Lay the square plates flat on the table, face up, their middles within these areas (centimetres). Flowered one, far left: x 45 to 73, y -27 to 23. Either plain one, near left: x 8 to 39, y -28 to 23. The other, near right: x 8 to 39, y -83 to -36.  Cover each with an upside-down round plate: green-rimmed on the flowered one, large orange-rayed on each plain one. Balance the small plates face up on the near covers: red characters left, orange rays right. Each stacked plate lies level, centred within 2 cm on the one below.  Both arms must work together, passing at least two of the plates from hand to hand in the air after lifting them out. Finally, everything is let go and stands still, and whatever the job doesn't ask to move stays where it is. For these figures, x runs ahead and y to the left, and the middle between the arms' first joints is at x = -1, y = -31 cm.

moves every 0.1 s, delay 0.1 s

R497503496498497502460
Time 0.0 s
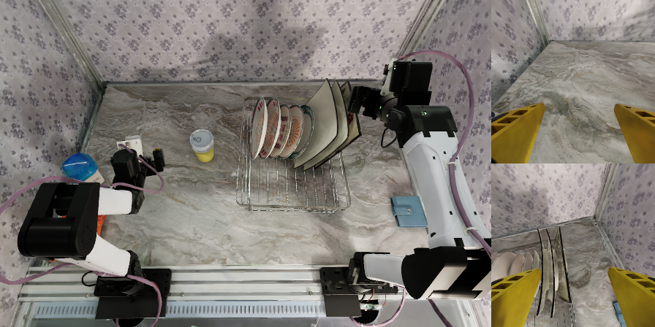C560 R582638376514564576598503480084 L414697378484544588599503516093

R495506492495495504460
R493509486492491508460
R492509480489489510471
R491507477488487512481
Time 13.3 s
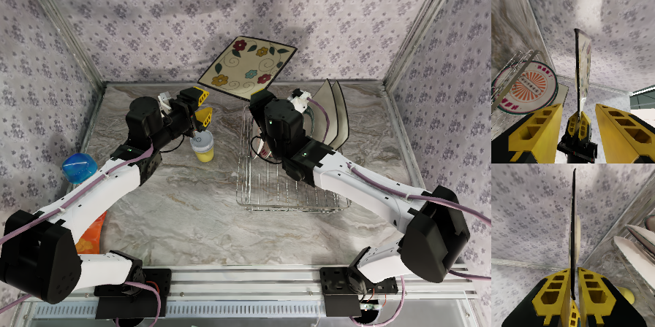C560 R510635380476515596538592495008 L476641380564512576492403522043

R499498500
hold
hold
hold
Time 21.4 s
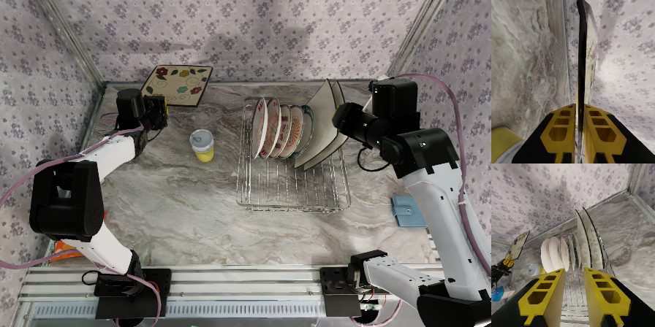C560 R561635361487565575592536485024 L433674408515542590500409542005

R527537489480494488500 L461522506501490504496
R520537492481495491500 L467522505501491504496
R513535493483496494500 L473519504502492503496
R508533493484497496500 L479515504503493502496
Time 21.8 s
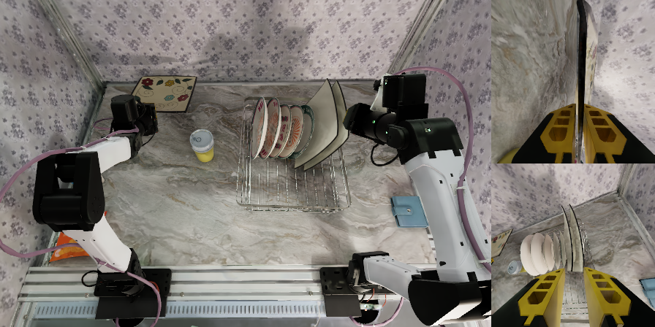C560 R568640363492572569596525485024 L422684409505547588500412547005

R507530492485498497500 L483510504504494502496
R506526490487500498500 L487504504504496501496
R505523487488500500500 L490502503504497501496
R505521486488501500500 L492502502504497500496
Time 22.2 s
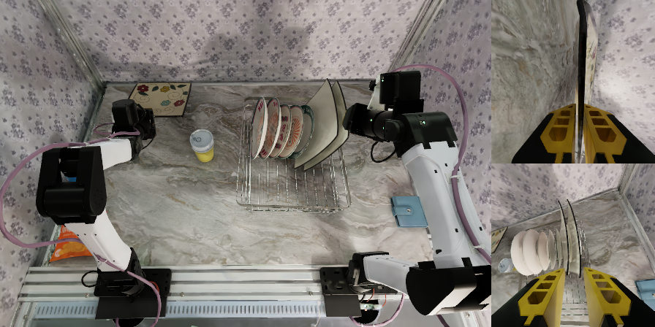C560 R568642365493574567597522487024 L419689409501549587501413549005

R505521486488501501500 L493504502504497500496
R504521486488502501500 L494506501503497499496
R504521486488502501500 L494507501502497499496
R503520486489501501500 L495507500502498499496
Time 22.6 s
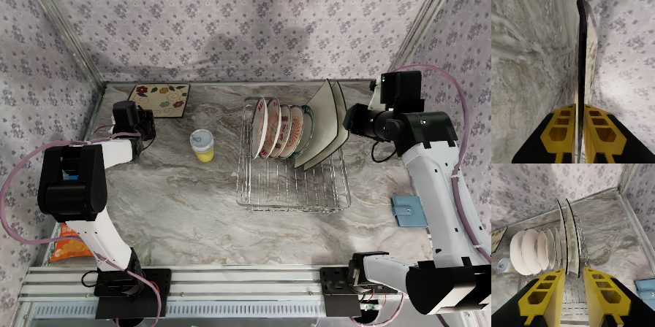C560 R569644364493575565597521486024 L419691410499550587501413550005

R502517488491501501500 L495505501503498499496
R501512490493501501500 L495502501503498499496
R500509493495501501500 L495500501504498499496
R500507496497501501500 L496498501504498499496
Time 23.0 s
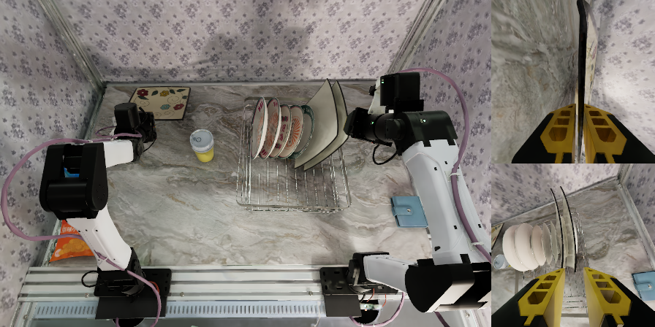C560 R569646362493579560597521484024 L419693409499551586501414551005

R500505498 L496497501504498499496
R500504500 L496498501504498499496
R500504500 L496498501504498499496
R500503500 L496498501503498499496
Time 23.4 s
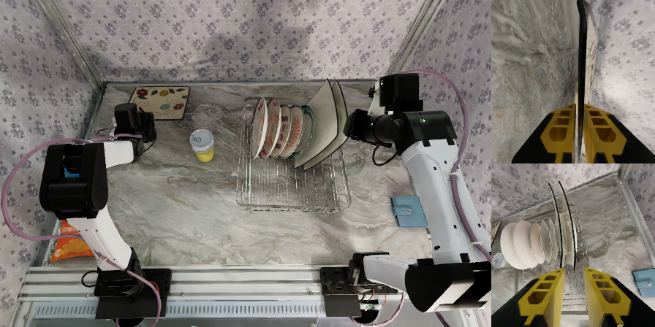C560 R569647361493580559596521484024 L418693409498549587501413549005

L496497501
L497497501
R500498501 L498498501
R500498501
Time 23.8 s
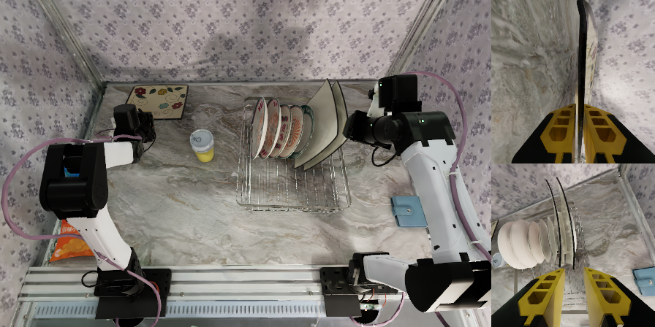C560 R569648361493581558596521483024 L417692410497547588501412547005

R500498501
R500498501
R500497501
R500497501
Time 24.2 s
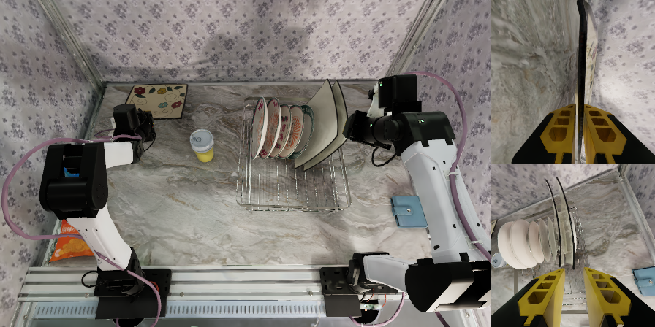C560 R569648361493581558596521483024 L417692410497547588500412547005

R501502510501499499500 L498507501501497502496
R501507519502498498500 L496514502502494504496
R500514524 L497522502501495503496
R500521525 L501525501500497502496
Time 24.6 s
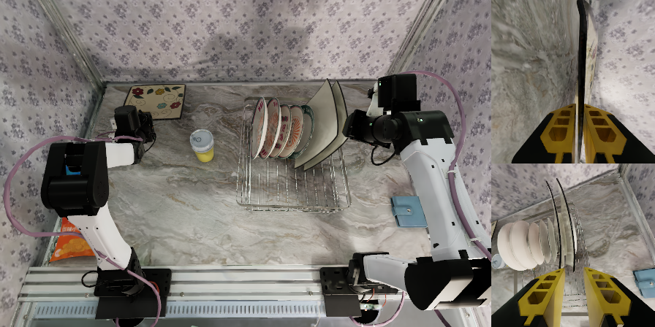C560 R569650364493581559596521483024 L415696410492547588499412547005

R499521521501499499500 L503519501
R499517518 L504512501
R499511516 L505505503
R499509513501499499500 L506503503502501501496
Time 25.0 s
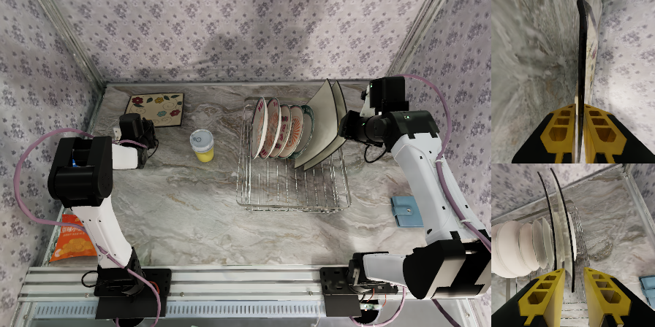C560 R569656368493581558596521483024 L414703409491548587499412548005

R499506510 L506502502
R499504507 L506502501
R499502505 L506506498496501500496
R499502504 L506511497493501500496
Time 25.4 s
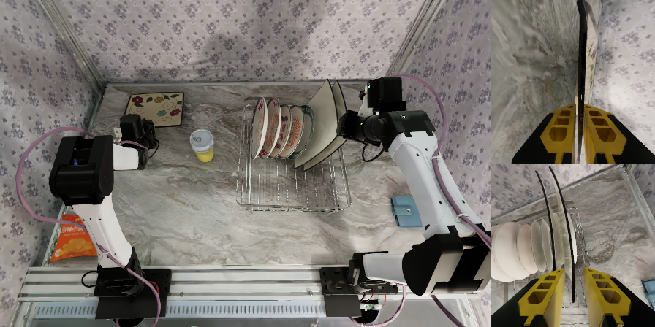C560 R569657369493581558596521483024 L414703410490547588499412547005

R498502504500499499491 L507515494490501500514
R498502504500499499491 L507520492487501500508
R498502504500499499480 L507523490484502500509
R499501503500499499484 L507525488482502500500
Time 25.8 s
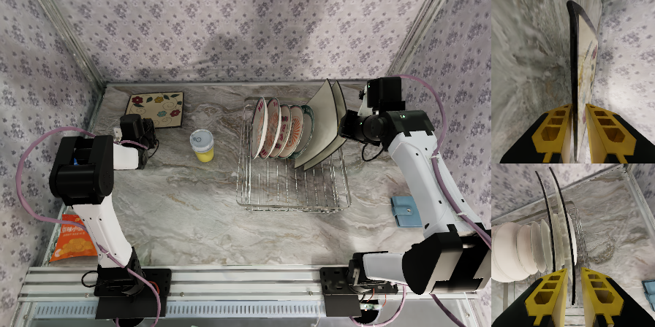C560 R569658370492581558596521483005 L414704410490550586499413550015

R499499502 L508523488483502500506
L508521488484502500505
R499495500499500497500 L507517484486502500500
R499491499499500496496 L508514480487502500500
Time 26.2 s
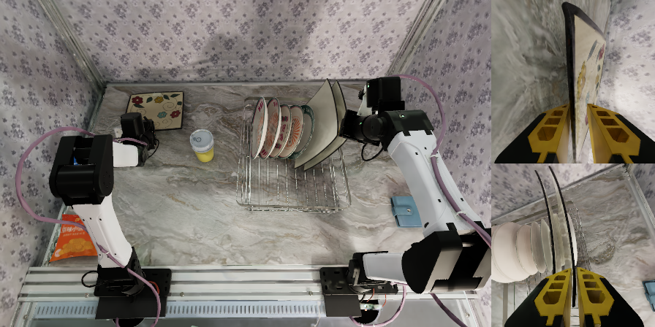C560 R569658370493581558596521483005 L414706409490555583498416555020

R497484499499500494496 L508503476489502500500
R496477498498500494496 L508493472490502500500
R501468492500500495496 L513477467496501499500
R506461487503500497496 L518466467501501499500
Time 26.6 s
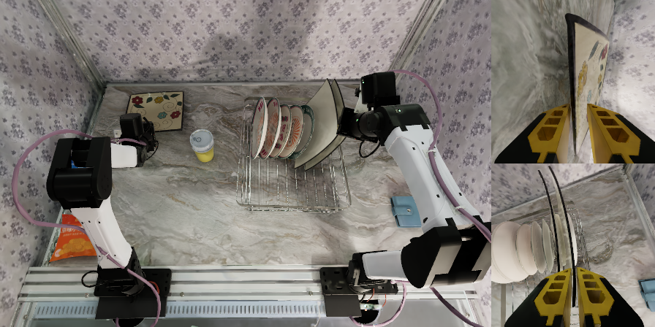C560 R567656370496583555597516483005 L414702405490555583498417555020

R516451478507502498496 L532465460504501498500
R523440473512502499496 L542467457507502497500
R526434470515503499496 L543480457505502497500
R527432470516504499496 L538491460503501497500
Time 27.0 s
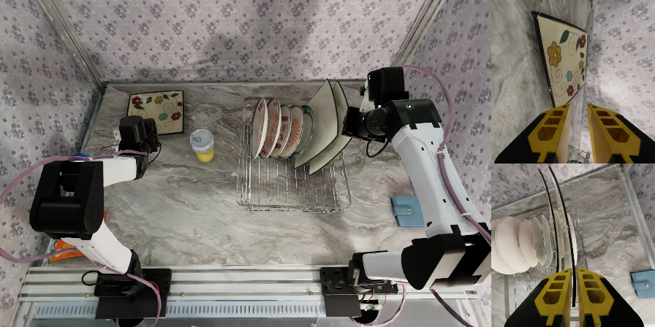C560 R571649364495583555597517483005 L426687395495543590497410543020

R526438472515503498496 L532497464502500497500
R518453480512502498496 L520503471
R514455480512501498496 L520503470499500499523
R512452479513501498496 L522502468500500499522
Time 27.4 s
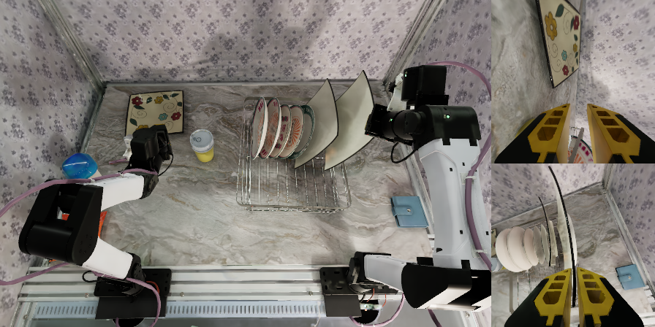C560 R579640358500580560597515479005 L436683388498535594494407535030

R516444477515502499496 L527503462501501498512
R511446481516501499496 L522505470
R513445482517502496496 L518504470500501499500
R516446482517504493496 L519504468500501500500
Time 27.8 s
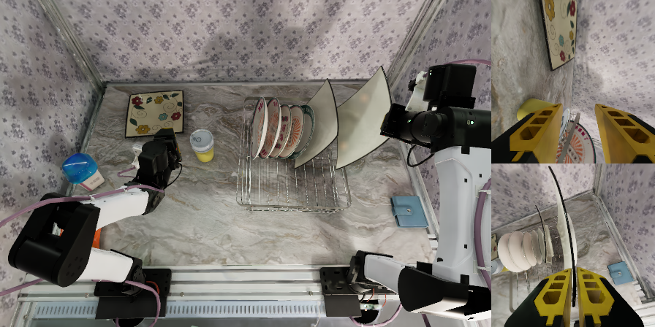C560 R584631353505577564596515476005 L444679380502528596491405528041

R523443481517507491496 L522504461501502500500
R519448484517506492496 L519506470
R516444484519506492496 L515504471500502500500
R514440484520507493496 L516503470501502500500
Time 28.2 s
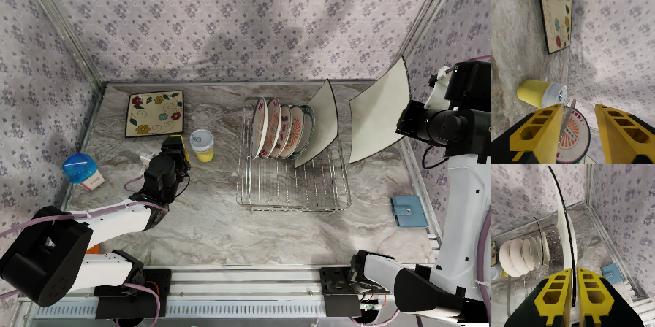C560 R590623349512572569595512470005 L453675370508520598488403521041

R515433484523509493496 L519502464502503501500
R512440487521508493496 L516503471500503502500
R505442489523507496496 L513500474501502502500
R499441491524507499496 L514499473501502502500
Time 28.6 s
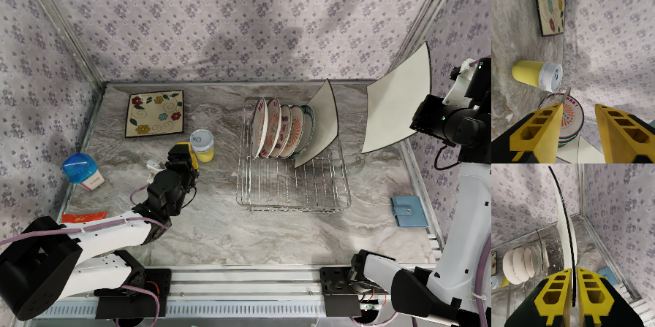C560 R593615347518566573594511467005 L460670363513512598484402514041

R496435493528508502496 L518498468502504502500
R497437493527508501496 L514502474500503503500
R490442496527505504496 L511500477500503503500
R484444499528504506496 L513497477501503504500
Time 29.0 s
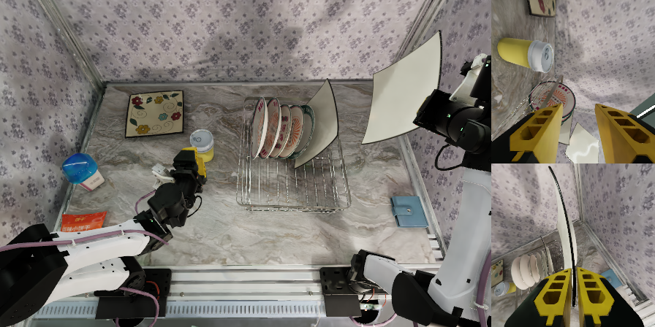C560 R592610346519560577591518463005 L467664355519503598478403507041

R479443502530503509496 L517493473502505503500
R485445501528503507496 L514499478501504505500
R483451502527503510496 L512496481501503506500
R478459504525502513496 L515493481502504507500
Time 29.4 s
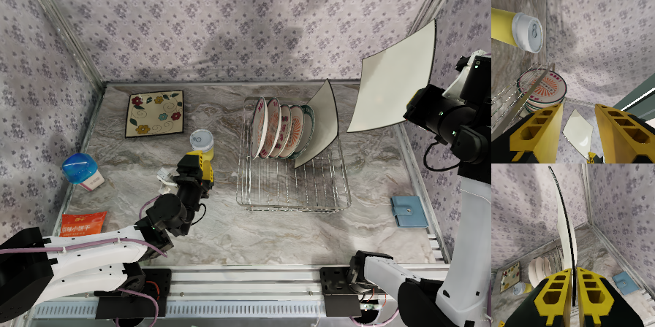C560 R585605347514554583590529466005 L472657349524495597471404502041

R472464506524500514496 L518489480503505506500
R468470507522499517496 L518488486503505506500
R469472508521500518496 L515489494503503506500
R469473508521500519496 L515492498502503507500
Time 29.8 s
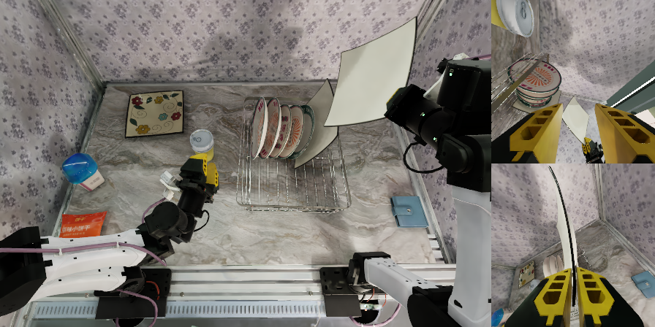C560 R573609350502552585587541473005 L476651344528488595466406498041

R469474507520500519496 L514501498500503509500
R469474506520500519496 L513510499498503512500
R469474506519500520496 L511515499497502513500
R468474506519501520496 L510516499497502513500
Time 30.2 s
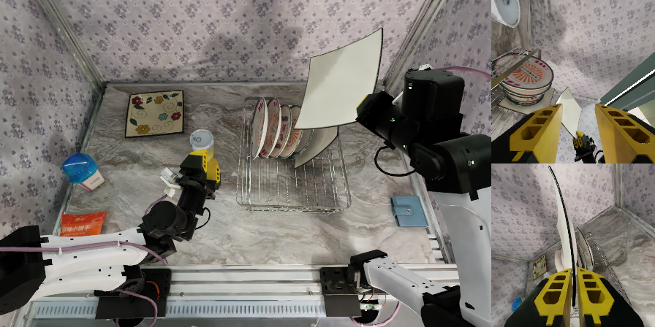C560 R560616352490552585583551479005 L477648344528485595463407496041

R468475507518501520496 L510516499497502513500
R469475507518501521496 L510515499497502513500
R470475506517501522496 L510516499496502513500
R470474506517502522496 L510516499496502513500
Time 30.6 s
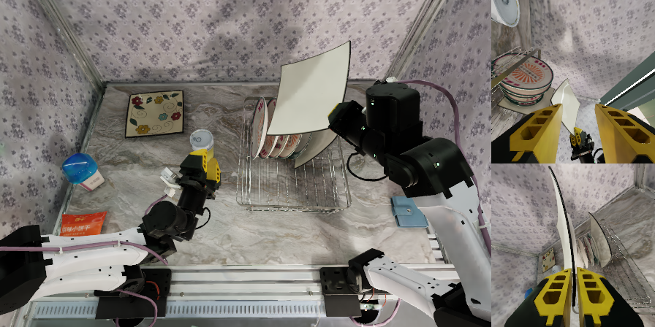C560 R548624353480552583578559482005 L477647344528484595463407496041

R468473505517502523496 L509516499496502513500
R467472506517501523496 L507517500496501512500
R468473506517502524496 L506516500496501510500
R468472507516502524496 L504513501497501508500
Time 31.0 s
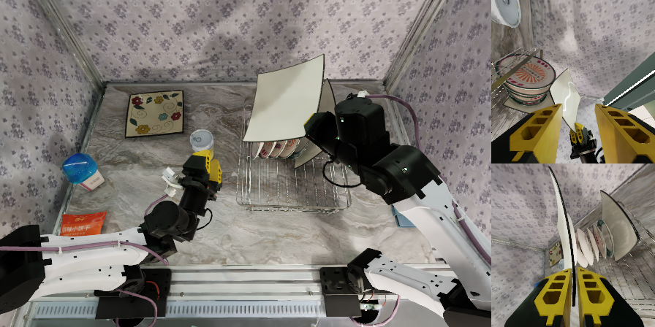C560 R534633353470549582572568486005 L479649343530488595470405497041

R466473507515502525496 L503510501497501506500
R465474507514502525496 L502508501498500504500
R463477509513502525496 L501504500
R465479508512502524496
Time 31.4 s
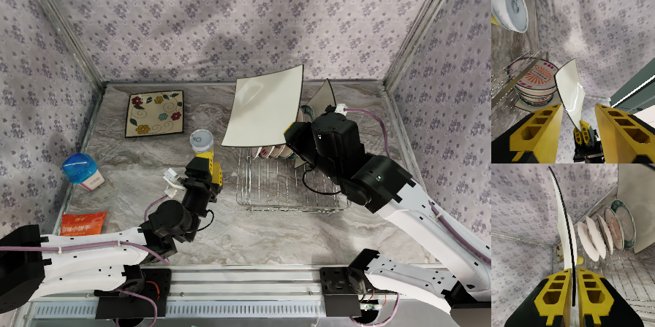C560 R524638352462546581565575489005 L479652343530491595475403499041

R470477508511502522496
R476471507511503521496
R480466508512503521496
R487463508512504519496
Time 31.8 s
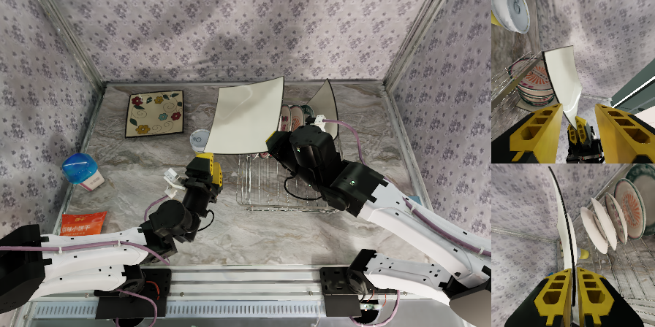C560 R515645352457544579560579489005 L479652343530492595475403499041

R490465508511504517496
R491466507510504515496
R491468506510503514496
R492470505510503513496
